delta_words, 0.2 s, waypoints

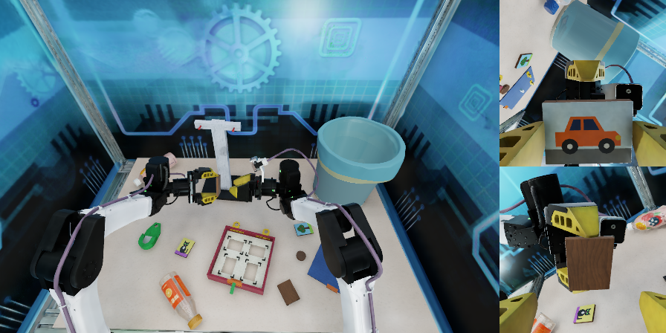R -57 606 494, -100 3 9, 9 54 84, 73. L -121 608 500, 95 19 23, 3 -83 55, 61. Camera 807, -1 72 69, 100 1 0

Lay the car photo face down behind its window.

R right 0 open 1 L right 1 up 6 near 4 tipaway 2 cw 1 tipright 1 close 41
